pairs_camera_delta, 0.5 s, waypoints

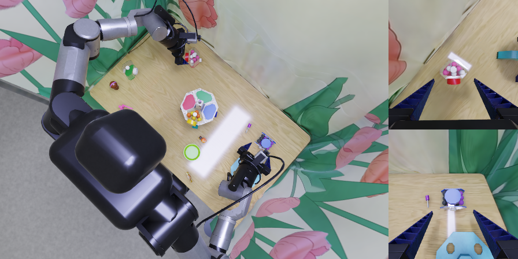R 304 100 1160, 52 -55 65, 77 63 -8, 102. L -30 -370 1206, 50 14 86, -5 99 -13, 102. Camera 1235, 0 -13 -99

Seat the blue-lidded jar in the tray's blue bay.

R: position x=+28 y=-27 z=+39 rotation rx=+0.0 ry=-0.1 rz=+0.8 grip=+1 | L: position x=+0 y=+0 z=+0 grip=+1
